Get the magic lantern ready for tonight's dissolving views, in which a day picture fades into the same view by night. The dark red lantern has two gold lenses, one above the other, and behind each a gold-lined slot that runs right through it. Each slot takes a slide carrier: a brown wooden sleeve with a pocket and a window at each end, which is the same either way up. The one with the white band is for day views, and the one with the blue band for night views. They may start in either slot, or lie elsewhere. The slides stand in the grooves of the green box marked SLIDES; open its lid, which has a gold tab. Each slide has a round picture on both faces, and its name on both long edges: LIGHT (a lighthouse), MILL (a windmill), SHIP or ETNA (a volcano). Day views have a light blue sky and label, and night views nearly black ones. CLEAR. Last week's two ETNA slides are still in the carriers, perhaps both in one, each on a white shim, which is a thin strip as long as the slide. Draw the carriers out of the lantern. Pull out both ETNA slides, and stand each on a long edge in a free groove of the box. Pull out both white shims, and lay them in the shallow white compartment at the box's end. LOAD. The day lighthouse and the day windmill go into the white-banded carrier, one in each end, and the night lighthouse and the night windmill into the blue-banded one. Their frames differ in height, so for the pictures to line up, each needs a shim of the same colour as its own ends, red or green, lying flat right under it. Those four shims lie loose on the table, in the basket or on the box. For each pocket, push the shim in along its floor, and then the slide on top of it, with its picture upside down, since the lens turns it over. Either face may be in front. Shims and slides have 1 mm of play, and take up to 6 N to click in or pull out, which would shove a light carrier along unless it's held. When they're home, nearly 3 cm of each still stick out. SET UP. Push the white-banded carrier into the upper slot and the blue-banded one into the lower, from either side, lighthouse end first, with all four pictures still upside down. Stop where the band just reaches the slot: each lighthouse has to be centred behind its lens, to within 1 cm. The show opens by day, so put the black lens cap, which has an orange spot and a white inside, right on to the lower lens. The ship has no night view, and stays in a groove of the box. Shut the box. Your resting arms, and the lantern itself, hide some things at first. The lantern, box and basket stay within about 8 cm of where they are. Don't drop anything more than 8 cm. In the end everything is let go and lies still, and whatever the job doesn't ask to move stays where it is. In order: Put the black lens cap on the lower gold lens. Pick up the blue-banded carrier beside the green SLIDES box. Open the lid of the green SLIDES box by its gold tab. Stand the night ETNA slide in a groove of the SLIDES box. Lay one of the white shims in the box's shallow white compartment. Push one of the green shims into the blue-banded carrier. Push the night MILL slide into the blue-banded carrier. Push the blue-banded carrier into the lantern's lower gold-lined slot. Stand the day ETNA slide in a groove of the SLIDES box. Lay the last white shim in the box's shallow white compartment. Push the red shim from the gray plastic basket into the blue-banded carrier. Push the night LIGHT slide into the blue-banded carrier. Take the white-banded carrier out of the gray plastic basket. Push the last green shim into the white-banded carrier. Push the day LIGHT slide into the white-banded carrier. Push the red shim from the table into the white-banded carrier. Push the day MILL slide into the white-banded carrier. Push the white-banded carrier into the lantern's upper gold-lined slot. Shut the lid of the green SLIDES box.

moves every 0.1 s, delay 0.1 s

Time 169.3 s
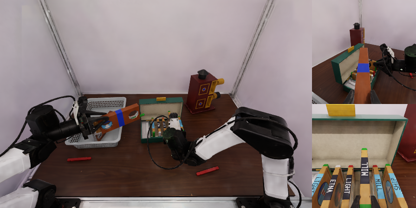C539 R521636377494524597600497507012 L455597354585505552552502415021

hold
R500485498501498497490 L502501500495501498490
R500470496502496494490 L504502500489502495490
R500463495503495492490 L504503500486503494490
R506459489509492492490 L505502500481504492490
R512465483514489491490 L507500499478505491490
R512483484511490490490 L506497498483504492490
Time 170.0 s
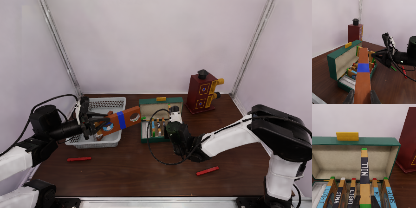C539 R522622376489517598599495512012 L456601354587509549550487414021

R515486481513489487490 L506493498482505491490
R515480480516487487490 L506489499481505490490
R520477475519484484490 L508489500478506488490
R522473473521483484490 L509489500476506488490
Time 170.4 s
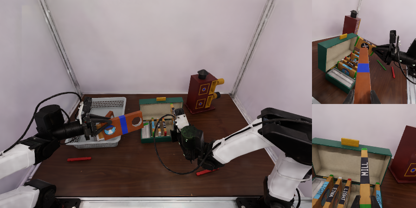C539 R528619370480508598596481521012 L458603353589513544545467417021

R519471473522482484490 L509489499475506487490
R519472473523482483490 L509486499476507487490
R519476474522482482490 L510485499476507487490
R519478474522482482490 L510484499476507487490
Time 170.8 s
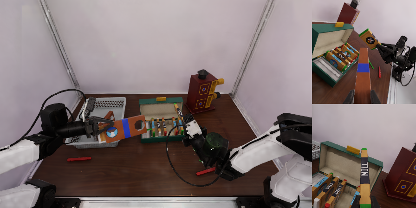C539 R534611362464495593587463532012 L460606353592515536538442428021

R517480476522482482490 L509483499477506486490
R514483476522481482490 L509483499477507486490
R510488478522481481490 L509484499477507486490
R507492479521481480490 L510485499477507487490
